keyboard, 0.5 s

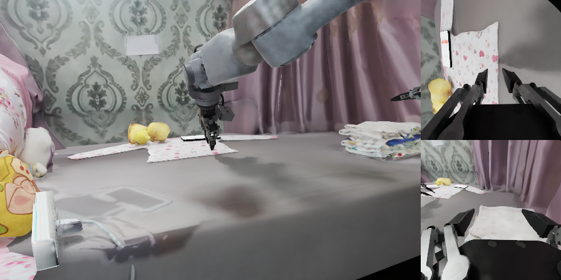R 602 81 1031, -53 30 79, 83 -1 56, 98. L -4 221 1032, 3 83 55, 35 51 -79, 34. Camera 263, 0 20 98, 100 1 0

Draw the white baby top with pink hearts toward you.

L> d1 f20 w16 x5
